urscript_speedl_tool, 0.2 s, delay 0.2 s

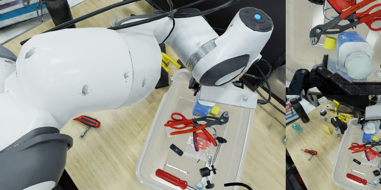R 213 680 343, 0 100 2, -98 0 22, 88. Camera 813, 0 89 46, 100 0 0

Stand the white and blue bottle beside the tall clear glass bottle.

speedl(in_tool([0.000, -0.002, 0.025, 0.00, 0.00, 0.00]), a=5)
rq_move(1)
